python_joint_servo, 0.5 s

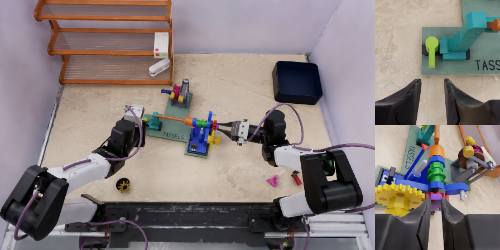R joints 10 83 24 42 -63 -49, 298 -112 132, 28 95 -14, 83 -16 54, 13. L joints -28 73 23 20 -13 -8, 312 180 73, 84 -18 -50, -21 -98 1, 32. Camera -154 12 966, 48 -1 -88, 0 -100 1
right.servo_j([0.168, 1.450, 0.413, 0.737, -1.097, -0.851])
right.gripper.move(0.013)
left.servo_j([-0.482, 1.269, 0.393, 0.343, -0.235, -0.137])
left.gripper.move(0.032)

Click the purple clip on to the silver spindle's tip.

right.servo_j([0.155, 1.507, 0.419, 0.778, -1.116, -0.850])
right.gripper.move(0.000)
